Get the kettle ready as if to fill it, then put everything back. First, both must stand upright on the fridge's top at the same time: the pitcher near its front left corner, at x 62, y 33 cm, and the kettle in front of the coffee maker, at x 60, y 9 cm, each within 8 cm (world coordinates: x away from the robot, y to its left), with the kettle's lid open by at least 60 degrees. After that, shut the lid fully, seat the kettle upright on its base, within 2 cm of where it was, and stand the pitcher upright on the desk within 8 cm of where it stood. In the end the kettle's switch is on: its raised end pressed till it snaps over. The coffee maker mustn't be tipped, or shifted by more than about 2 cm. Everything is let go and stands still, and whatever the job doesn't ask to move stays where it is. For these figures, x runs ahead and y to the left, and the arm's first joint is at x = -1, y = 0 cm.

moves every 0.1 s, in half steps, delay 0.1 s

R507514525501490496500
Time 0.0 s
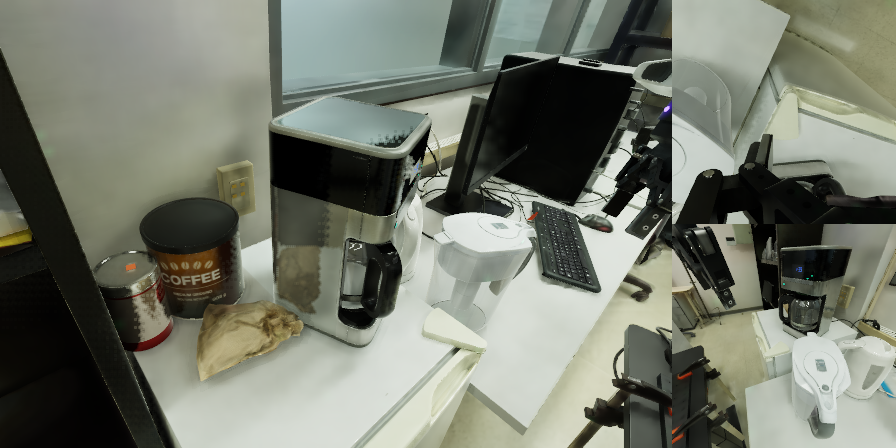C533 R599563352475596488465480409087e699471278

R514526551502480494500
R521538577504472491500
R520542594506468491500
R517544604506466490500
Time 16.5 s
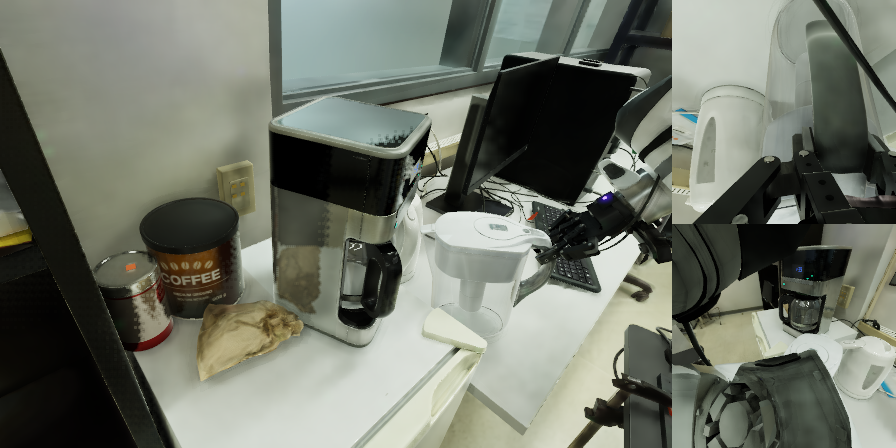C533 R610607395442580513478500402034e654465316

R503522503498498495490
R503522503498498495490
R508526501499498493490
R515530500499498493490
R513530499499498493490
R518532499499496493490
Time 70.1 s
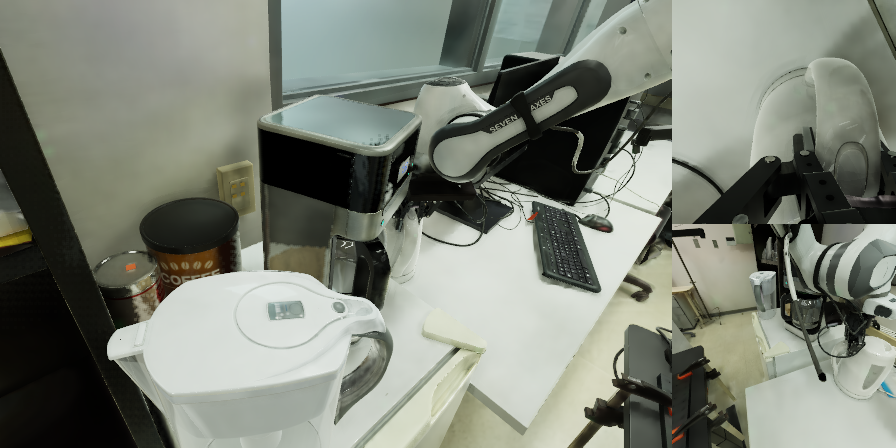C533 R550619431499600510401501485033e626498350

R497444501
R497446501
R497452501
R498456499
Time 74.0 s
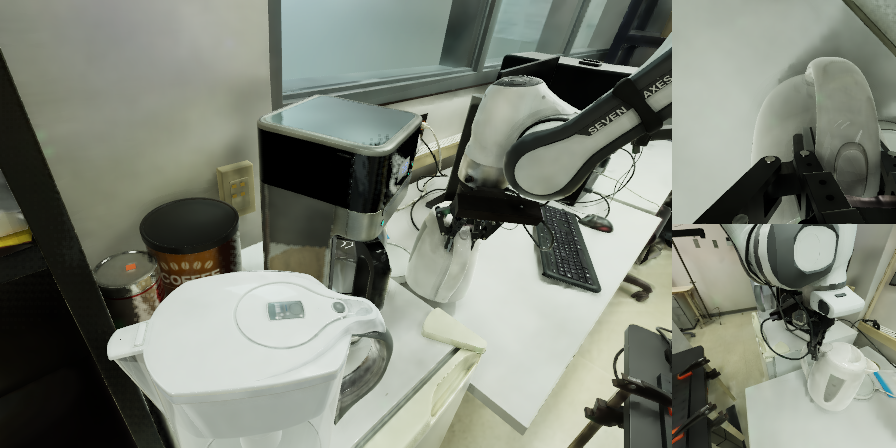C533 R573612402502600509401501513033e637475331

R527516455504520501490
R519526473503512499490
R513530488503508499490
R510532497504506500490
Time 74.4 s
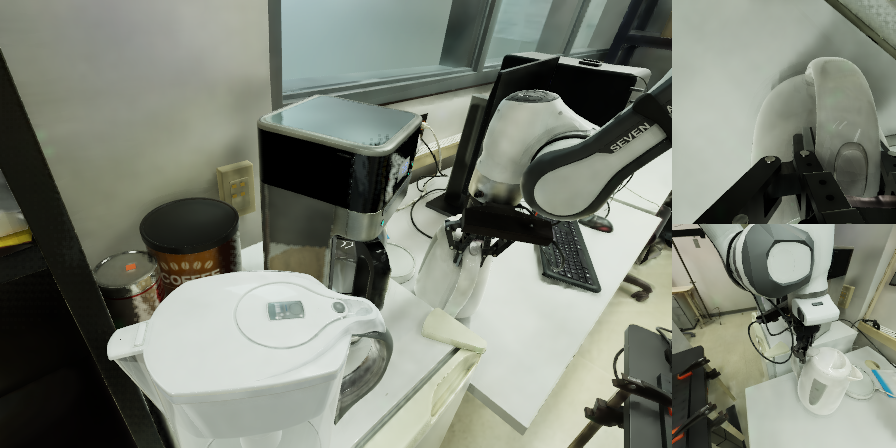C533 R576616395502600508402500521033e637474329

R504536501505504498490
R502536501
R500534500
R499530502
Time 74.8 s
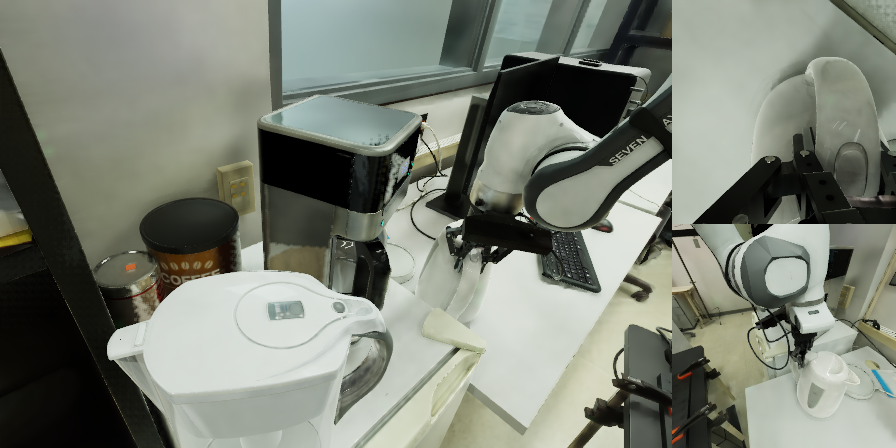C533 R577620395502600509402500522033e636475330

R500528504
R500526504
R500524506
R498518506
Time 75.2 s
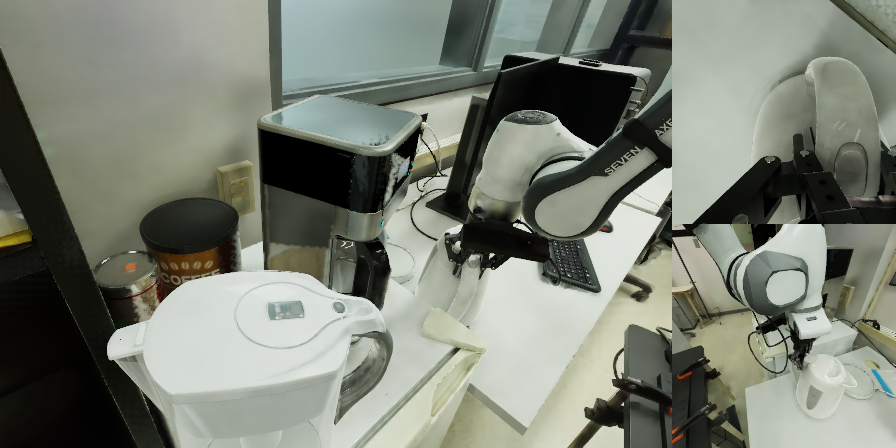C533 R577623394502600509402500522033e635476331

R498514506
R498512506
R498512506
R498512506
R498512506
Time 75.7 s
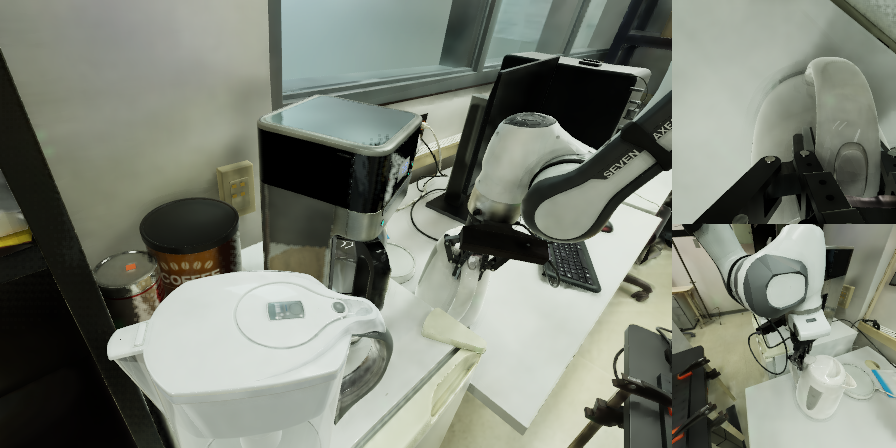C533 R577624394502600509402500522033e634477332

R499510504
R500508504
R500508504
R503506503
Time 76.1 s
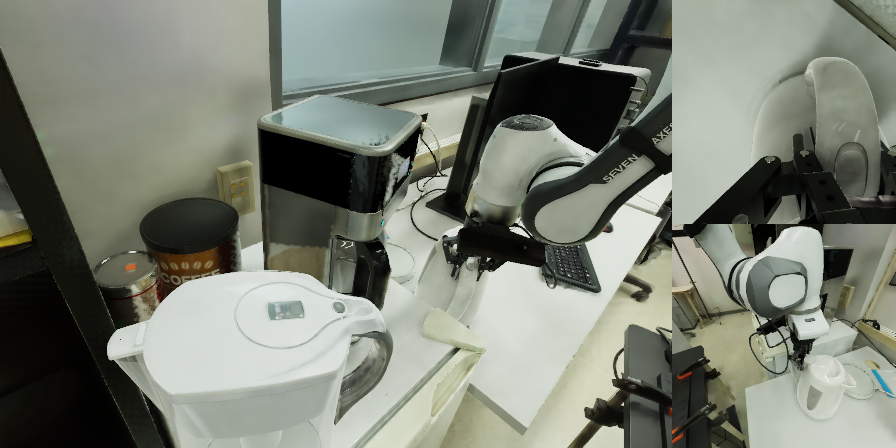C533 R577624395503599511403500523033e633477332

R504506501
R504506500
R503504497
R503504497
R503504497498500499529
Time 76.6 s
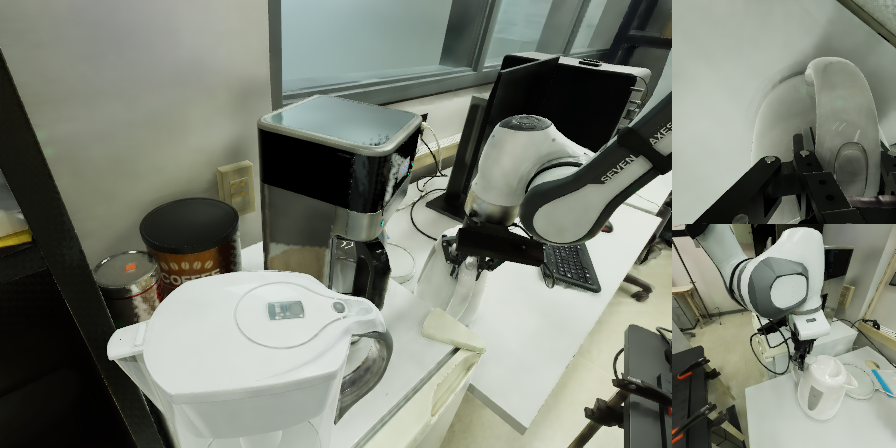C533 R577625395503599511403500523033e633477332

R503504497498500499529
R503504497498500499529
R504506495498500499521
R503508493498500499511
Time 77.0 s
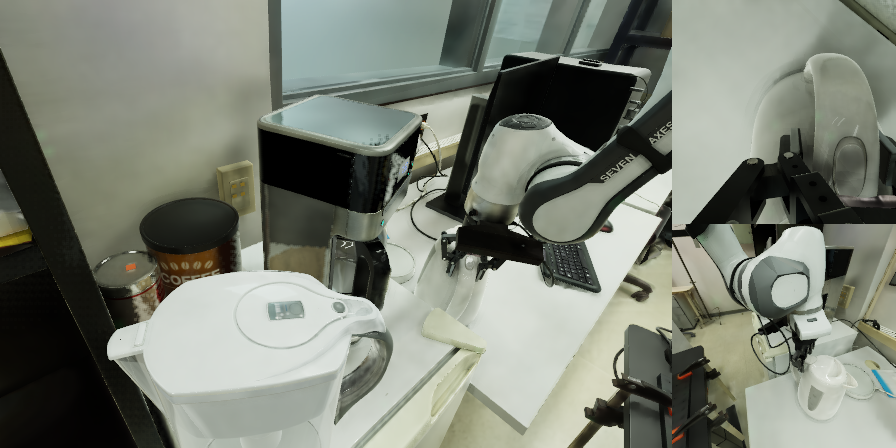C533 R577624396503599511403500523060e633477332

R504506491
R503506493
R502504494
R500500494
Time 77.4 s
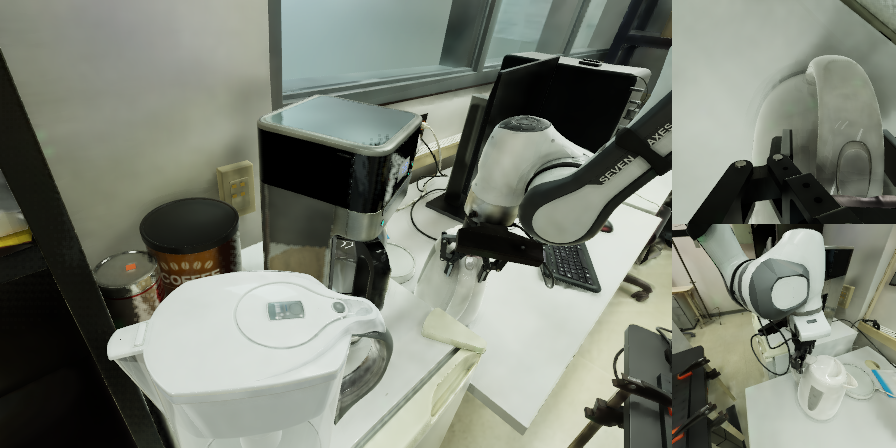C533 R577625396503599511403501523061e633478332

R500500496
R500498496
R500498496
R500498496
R501498496
hold
R499468491498498499500
R495438485
R486394471494488498500
R481360460493480497500
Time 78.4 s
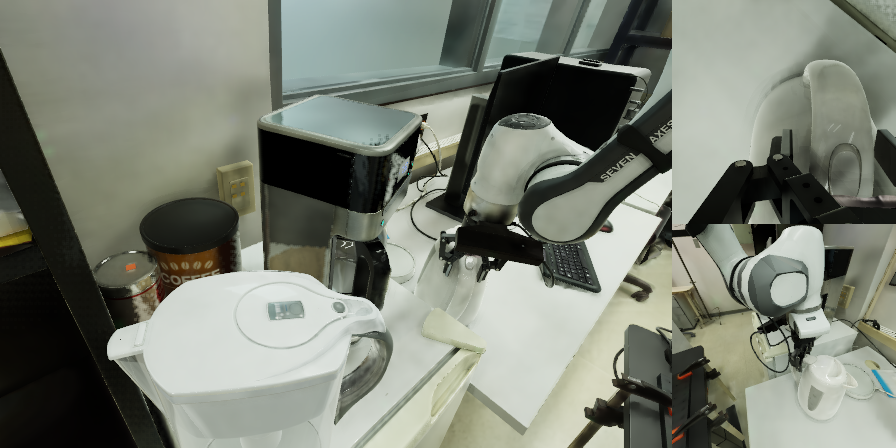C533 R575621394503599510402501522061e635475329

R473344448490470494500
R469342442488462493500
R470366451488456493500
R473392465489454496500
